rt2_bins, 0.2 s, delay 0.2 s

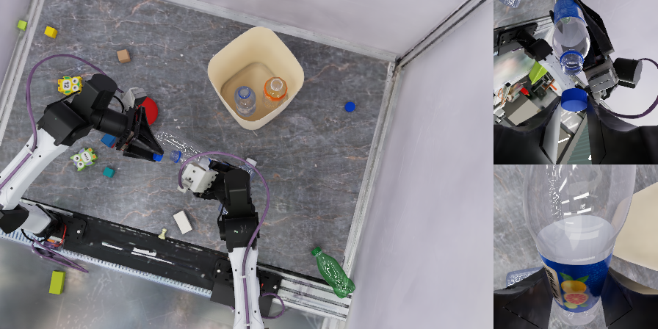R 281 -148 197, 41 63 -66, 91 -25 33, 47. L 282 -2 310, -6 -87 -49, 53 -45 72, 29. Camera 245 -237 1382, 6 2 -100, 27 -96 0

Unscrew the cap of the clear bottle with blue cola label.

0 129 128 129 129 128 128 248 128 128 129 128 128 128 255
